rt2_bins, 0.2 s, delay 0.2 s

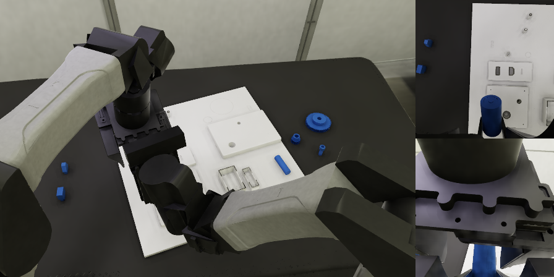R 338 34 119, 93 27 -23, 28 -96 2, 29. L 339 48 160, 32 10 -94, 23 -97 -3, 65. Camera -121 -5 711, 66 -10 -75, -16 -99 -1

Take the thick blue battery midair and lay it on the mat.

0 128 128 128 128 128 128 195 128 128 127 129 129 128 32
